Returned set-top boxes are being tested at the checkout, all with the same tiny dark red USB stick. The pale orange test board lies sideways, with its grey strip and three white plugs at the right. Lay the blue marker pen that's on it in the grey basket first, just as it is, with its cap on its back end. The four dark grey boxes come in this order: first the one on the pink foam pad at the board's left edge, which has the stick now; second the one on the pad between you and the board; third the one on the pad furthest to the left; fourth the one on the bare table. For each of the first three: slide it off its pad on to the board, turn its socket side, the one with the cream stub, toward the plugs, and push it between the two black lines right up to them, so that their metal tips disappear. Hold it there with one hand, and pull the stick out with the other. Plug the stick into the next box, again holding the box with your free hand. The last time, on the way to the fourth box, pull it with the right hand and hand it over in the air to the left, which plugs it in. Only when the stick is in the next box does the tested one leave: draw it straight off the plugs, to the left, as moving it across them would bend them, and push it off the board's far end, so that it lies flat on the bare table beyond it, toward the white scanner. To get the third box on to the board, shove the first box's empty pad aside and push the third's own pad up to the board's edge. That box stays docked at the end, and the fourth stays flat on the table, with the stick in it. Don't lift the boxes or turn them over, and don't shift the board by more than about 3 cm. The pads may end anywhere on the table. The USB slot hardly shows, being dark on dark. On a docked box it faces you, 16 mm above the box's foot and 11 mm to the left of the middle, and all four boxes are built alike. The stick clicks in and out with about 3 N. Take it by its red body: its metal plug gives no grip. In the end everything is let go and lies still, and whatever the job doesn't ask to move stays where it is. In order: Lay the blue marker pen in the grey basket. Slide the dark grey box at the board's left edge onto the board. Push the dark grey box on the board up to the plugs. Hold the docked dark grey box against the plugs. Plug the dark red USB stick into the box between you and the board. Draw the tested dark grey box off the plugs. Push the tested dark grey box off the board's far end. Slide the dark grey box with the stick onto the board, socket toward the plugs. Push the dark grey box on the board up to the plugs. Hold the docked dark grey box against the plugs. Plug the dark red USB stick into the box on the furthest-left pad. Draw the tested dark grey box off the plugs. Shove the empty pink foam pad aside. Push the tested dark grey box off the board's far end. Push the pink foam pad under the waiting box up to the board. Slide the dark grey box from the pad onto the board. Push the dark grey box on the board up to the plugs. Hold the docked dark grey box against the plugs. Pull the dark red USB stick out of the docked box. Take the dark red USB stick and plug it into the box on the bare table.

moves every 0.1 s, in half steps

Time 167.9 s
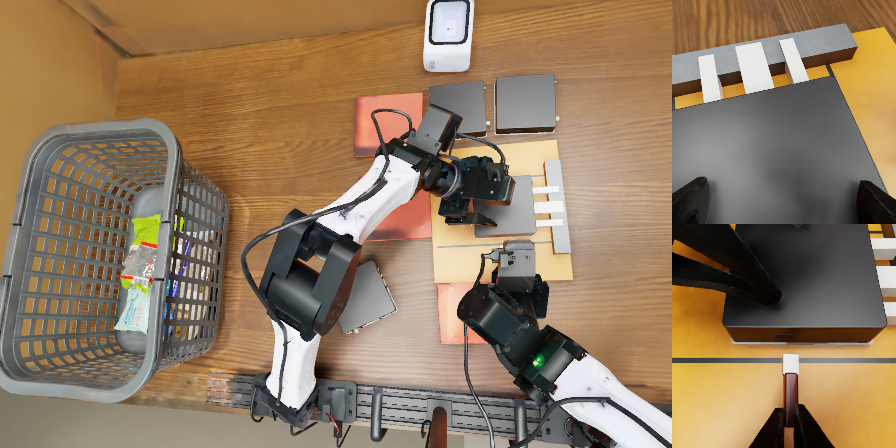C571 R527698274500571571600500500006 L528702300573565478473498404068

R480430507495500526495 L495434518496488496500
R460434510489496553495 L474418509477478487500
R441438515486492575495 L456400498459470478500
R429456512479490593495 L432384496438456467493
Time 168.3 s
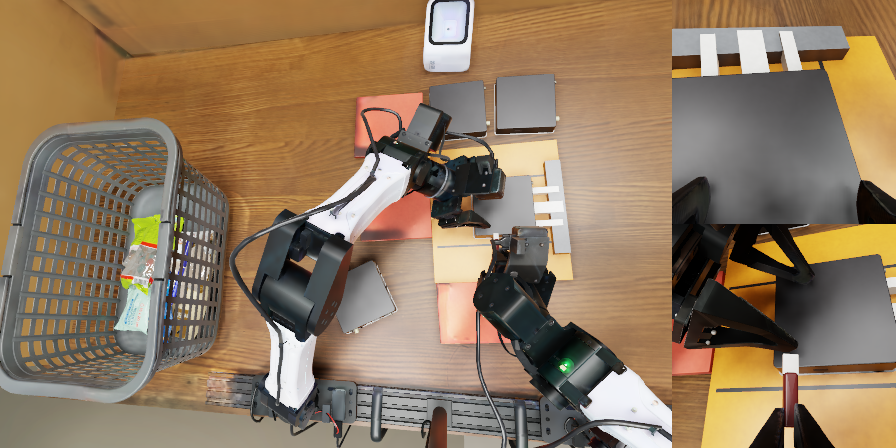C571 R523686278482568571597526499006 L522700299574563476485481403067

R422472506473490604495 L424372496428448458493
R420484506469490606495 L425362492421444450488
R424496504465490606495 L429352492421444446491
R434508501463490598495 L433352489423448448489
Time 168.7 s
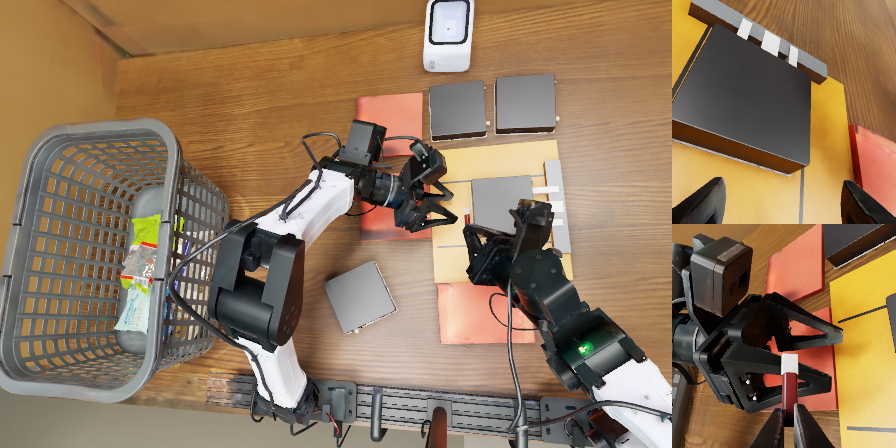C571 R512675286447547570567574501006 L507693298589542484511445417051

R442510501461490590495 L435358491427454452493
R444496503468490584495 L443370491434462455492
R448488509474490577495 L449382489440468459495
R454496502475490565495 L453388484442474465493
